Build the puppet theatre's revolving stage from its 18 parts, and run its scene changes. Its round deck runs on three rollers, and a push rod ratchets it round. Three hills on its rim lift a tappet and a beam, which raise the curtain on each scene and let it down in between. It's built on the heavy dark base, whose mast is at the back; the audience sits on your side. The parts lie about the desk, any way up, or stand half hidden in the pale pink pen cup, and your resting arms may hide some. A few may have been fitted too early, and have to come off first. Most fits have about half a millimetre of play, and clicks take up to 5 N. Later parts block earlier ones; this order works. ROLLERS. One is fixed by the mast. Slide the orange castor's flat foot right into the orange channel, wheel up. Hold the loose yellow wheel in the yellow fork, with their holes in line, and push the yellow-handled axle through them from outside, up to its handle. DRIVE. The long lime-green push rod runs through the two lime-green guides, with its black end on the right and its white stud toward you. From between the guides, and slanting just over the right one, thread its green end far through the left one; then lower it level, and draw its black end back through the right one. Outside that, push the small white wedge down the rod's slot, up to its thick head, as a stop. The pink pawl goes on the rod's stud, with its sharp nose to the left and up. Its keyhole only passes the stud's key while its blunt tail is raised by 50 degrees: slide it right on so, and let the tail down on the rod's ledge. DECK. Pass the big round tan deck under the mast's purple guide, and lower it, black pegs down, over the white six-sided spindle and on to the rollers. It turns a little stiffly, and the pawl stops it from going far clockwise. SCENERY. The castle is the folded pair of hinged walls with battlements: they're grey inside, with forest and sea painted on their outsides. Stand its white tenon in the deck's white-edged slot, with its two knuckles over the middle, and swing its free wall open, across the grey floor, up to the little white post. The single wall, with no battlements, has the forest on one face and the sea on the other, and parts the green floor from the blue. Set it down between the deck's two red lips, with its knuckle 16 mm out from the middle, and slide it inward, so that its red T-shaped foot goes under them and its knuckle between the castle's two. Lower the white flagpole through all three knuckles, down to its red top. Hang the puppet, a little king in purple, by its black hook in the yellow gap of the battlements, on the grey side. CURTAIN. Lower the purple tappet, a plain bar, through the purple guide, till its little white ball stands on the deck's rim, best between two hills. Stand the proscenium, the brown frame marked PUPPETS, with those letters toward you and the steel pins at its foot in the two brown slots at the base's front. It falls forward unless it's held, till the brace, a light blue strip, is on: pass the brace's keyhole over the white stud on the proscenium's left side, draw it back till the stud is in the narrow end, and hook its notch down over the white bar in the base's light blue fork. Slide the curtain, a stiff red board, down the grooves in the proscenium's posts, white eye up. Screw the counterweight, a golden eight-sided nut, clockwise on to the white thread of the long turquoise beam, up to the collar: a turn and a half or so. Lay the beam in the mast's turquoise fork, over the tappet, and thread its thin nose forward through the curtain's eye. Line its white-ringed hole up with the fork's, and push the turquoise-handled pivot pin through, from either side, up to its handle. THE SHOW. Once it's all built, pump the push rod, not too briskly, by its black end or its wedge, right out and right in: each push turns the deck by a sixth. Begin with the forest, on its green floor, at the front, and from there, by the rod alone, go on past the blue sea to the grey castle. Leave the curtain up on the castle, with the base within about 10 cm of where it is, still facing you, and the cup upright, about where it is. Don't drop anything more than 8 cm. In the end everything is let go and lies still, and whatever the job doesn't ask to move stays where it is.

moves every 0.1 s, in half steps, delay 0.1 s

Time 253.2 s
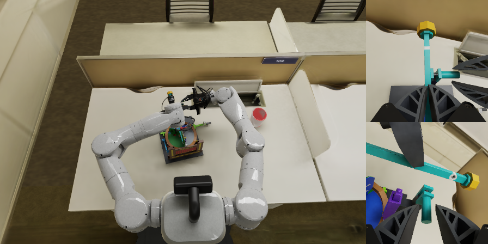C560 R499769432411545505480450584024e577728352 L490761423495577563597488523008e425715342

R492506503
R496502502
R500500502500500500476
R500500502500500500476
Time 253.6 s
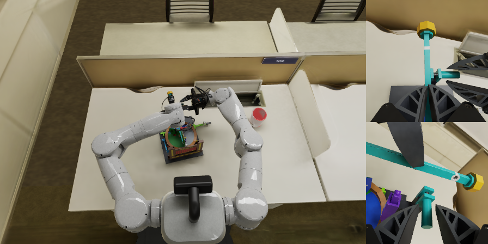C560 R498770432411545505480450584013e575728353 L490761423495577563597488523008e425715342

R500500500500500500487
R500500500500500500487
R500500500500500500487
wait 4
R506500503
R513500505
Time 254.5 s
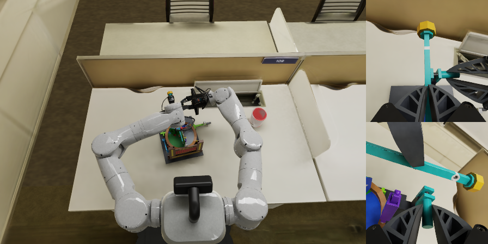C560 R498770432411545505479450584013e575728353 L490761423495577563597488523008e425714342

R523500508
R533500509 Le500470500
R533498509 L510506501502500498493e502468502
R529498509 L513504509504500498493
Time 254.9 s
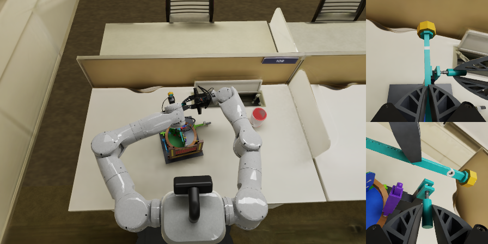C560 R503770433411545505479450584013e574728353 L490761423495577564596487523008e425713342

R517498506 L525514506503502494493
R502494504 L524518504503500492493
R498494500 L514518499
R498494500 L506512497e502488502
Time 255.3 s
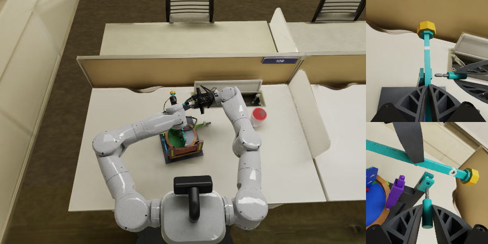C560 R506770434411545504479451584013e573728353 L494763424498575566596483522008e426712343

R500496502 L502506500e502486500
hold
hold
hold
